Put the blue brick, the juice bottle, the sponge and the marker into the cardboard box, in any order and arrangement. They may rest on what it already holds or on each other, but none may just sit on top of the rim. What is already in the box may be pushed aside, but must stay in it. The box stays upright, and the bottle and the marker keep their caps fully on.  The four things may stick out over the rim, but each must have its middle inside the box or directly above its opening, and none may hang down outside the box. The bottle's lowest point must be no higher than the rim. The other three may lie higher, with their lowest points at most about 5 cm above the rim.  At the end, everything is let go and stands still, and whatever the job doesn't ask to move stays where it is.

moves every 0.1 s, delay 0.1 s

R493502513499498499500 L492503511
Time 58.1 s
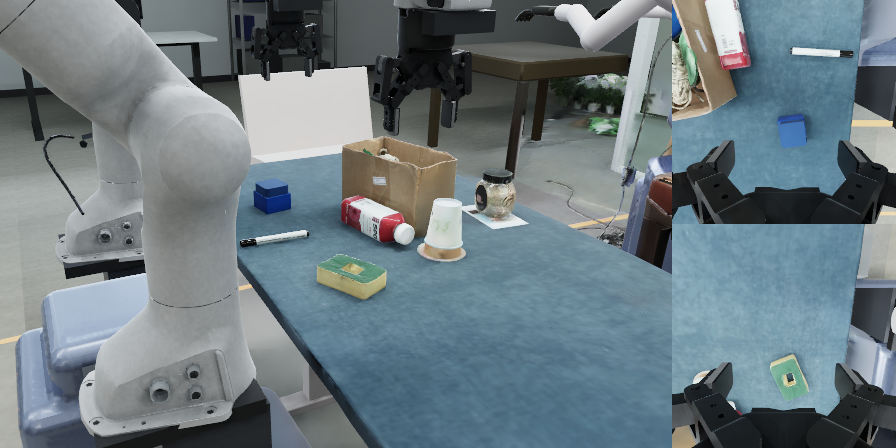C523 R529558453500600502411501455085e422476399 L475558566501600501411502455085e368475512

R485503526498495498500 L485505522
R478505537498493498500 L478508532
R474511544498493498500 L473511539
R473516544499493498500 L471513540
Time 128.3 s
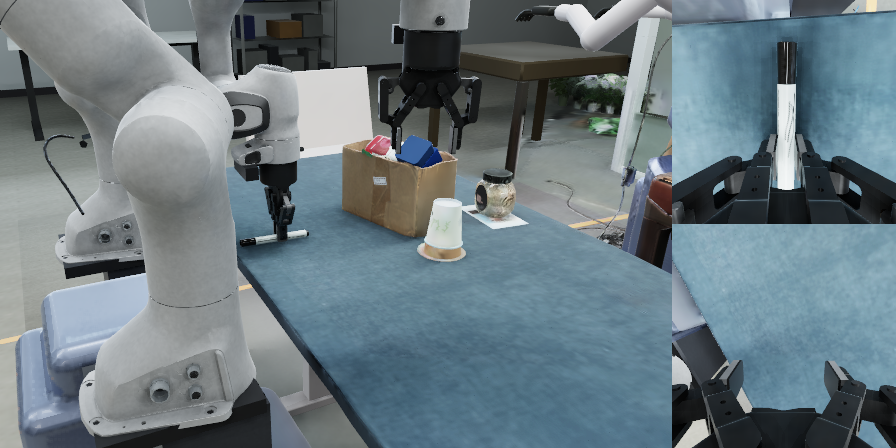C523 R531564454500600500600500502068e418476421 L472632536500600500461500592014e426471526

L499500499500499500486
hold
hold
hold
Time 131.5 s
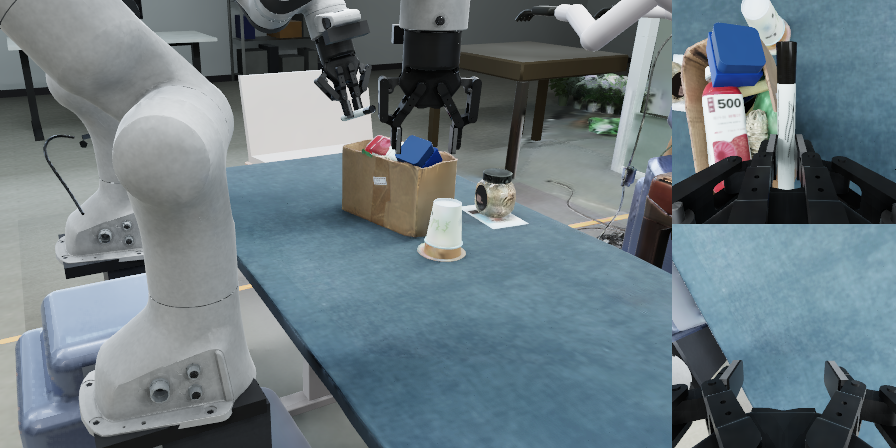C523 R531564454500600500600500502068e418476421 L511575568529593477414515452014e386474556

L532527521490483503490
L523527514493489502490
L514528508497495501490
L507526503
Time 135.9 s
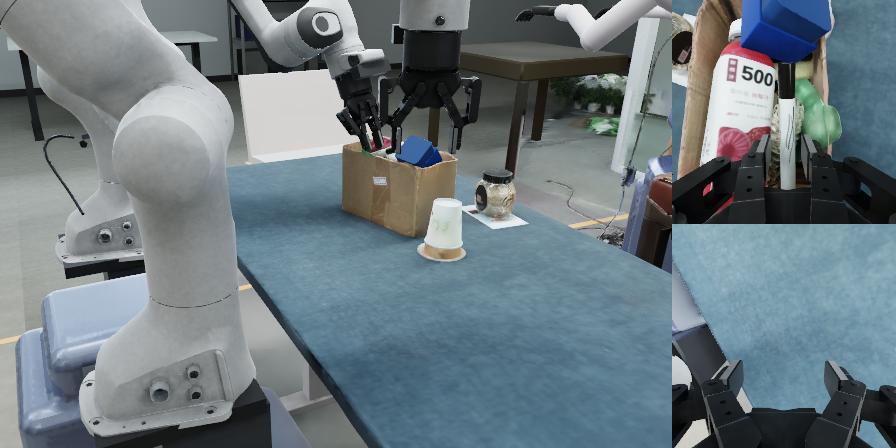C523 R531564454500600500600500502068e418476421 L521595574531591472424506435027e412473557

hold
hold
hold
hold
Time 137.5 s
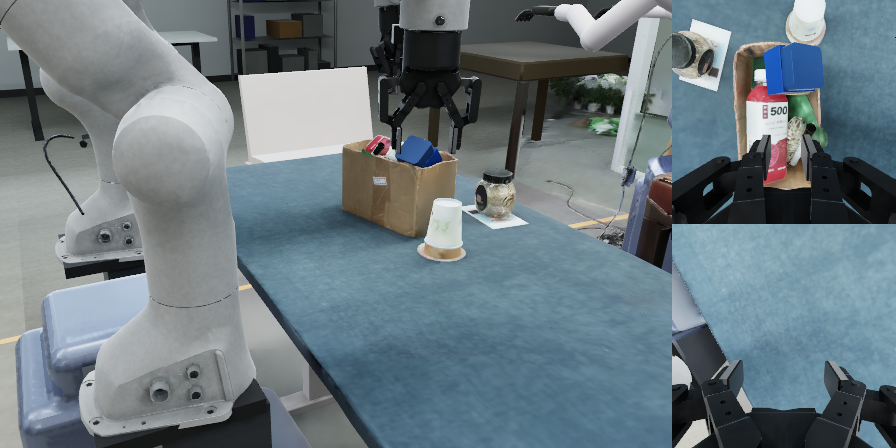C523 R531564454500600500600500502068e418476421 L534563567506600493421500439027e420470534

L500502505505496505500
L497500503502496504500
L497498503501496503500
L499497502502497502500
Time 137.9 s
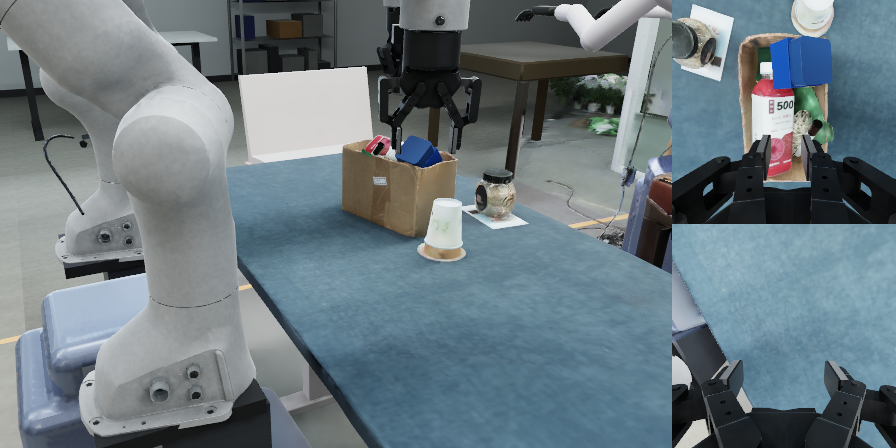C523 R531564454500600500600500502068e418476421 L535563568502600498422500438027e425471529

L501498501502498501500
hold
hold
hold
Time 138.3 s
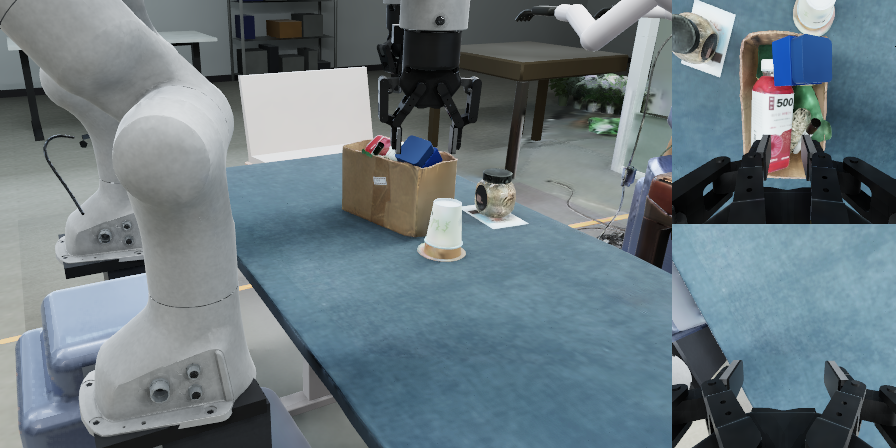C523 R531564454500600500600500502068e418476421 L535562569501600499423500436027e425471529

hold
hold
hold
hold
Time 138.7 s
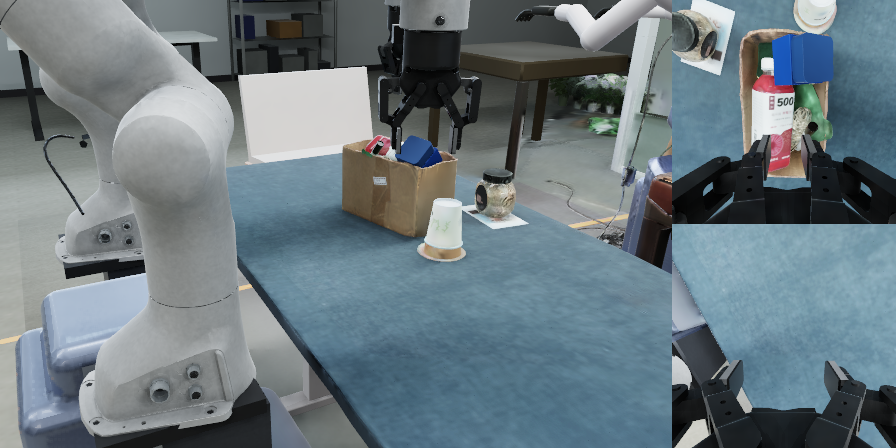C523 R531564454500600500600500502068e418476421 L535563569500600500423500436027e425471528

hold
hold
hold
hold
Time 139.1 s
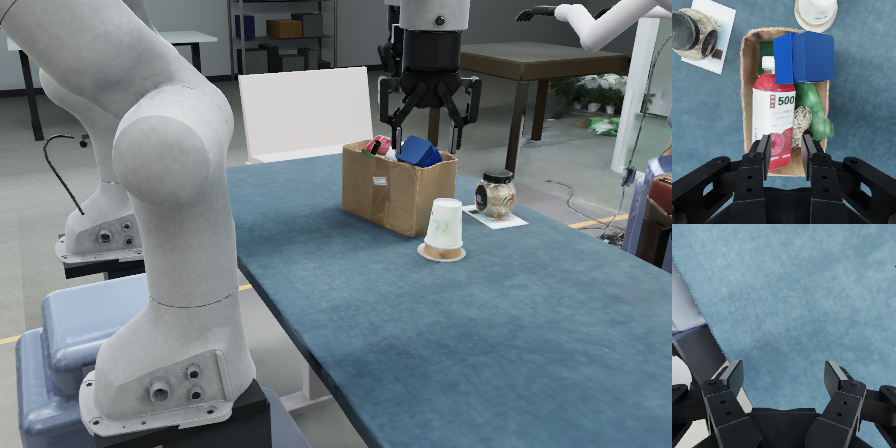C523 R531564454500600500600500502068e418476421 L535563569500600501423500436027e425471528

hold
hold
hold
hold
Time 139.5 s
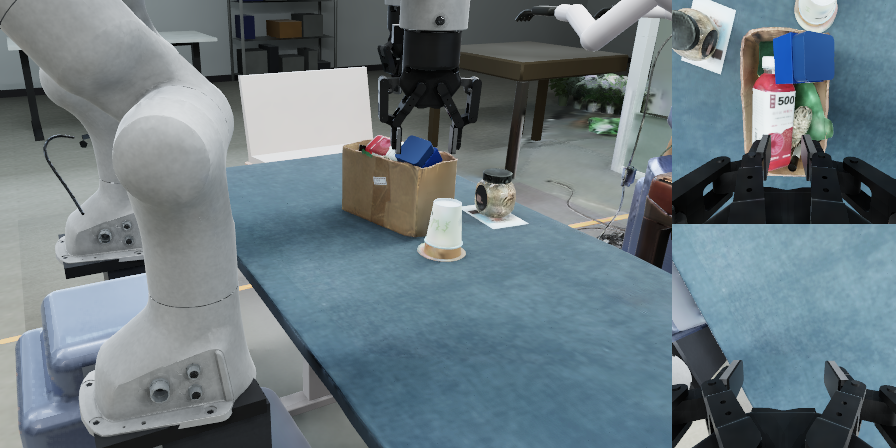C523 R531564454500600500600500502068e418476421 L535563569500600501423500436027e425471528

hold
hold
hold
hold
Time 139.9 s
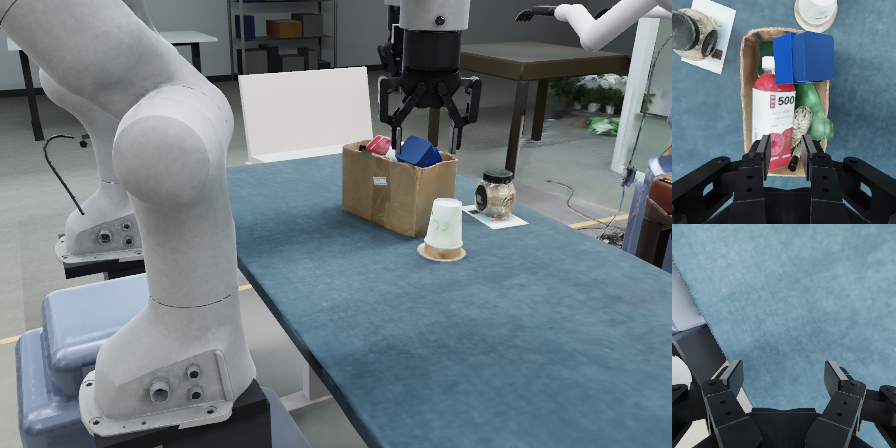C523 R531564454500600500600500502068e418476421 L535563569500600501423500436027e425471528

hold
hold
hold
hold
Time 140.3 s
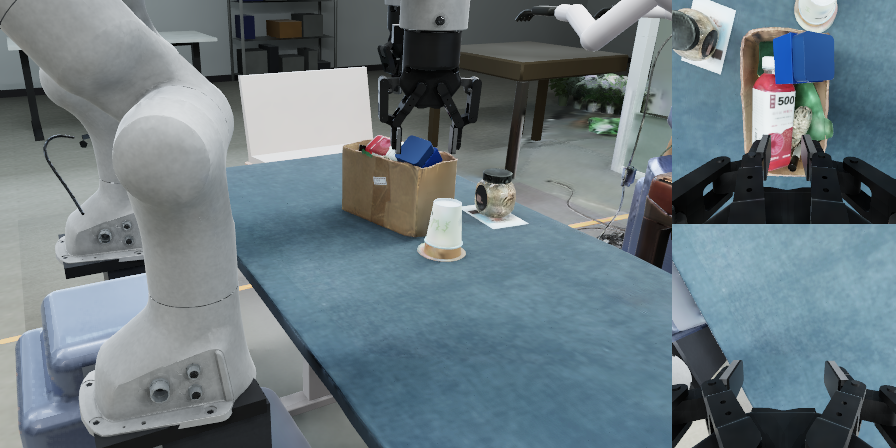C523 R531564454500600500600500502068e418476421 L535563569500600501423500436027e425471528

done
